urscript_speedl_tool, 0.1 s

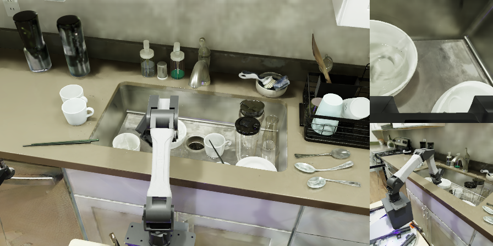R -130 1145 1115, -58 60 56, 47 -31 82, 35. Camera 993, 0 68 73, 100 0 0

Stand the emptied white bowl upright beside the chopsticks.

speedl(in_tool([0.001, -0.003, -0.007, 0.00, 0.00, 0.00]), a=5)
rq_move(134)
